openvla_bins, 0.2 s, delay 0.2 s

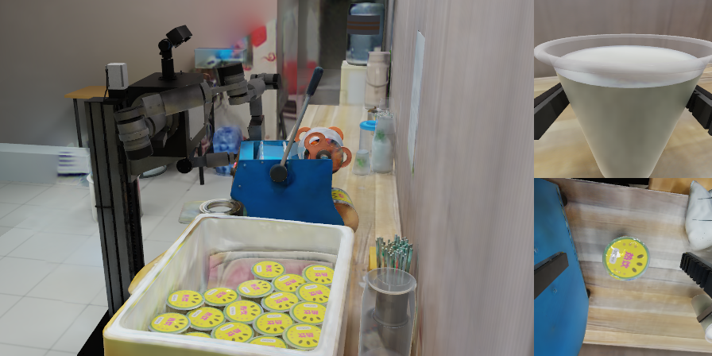R -27 -40 1945, 5 94 34, 6 -34 94, 92. L 212 8 2196, 90 24 -37, -43 31 -85, 74. Camera 870, 0 -94 -34

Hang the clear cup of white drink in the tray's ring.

101 123 121 128 111 122 255 86 128 117 128 126 128 192
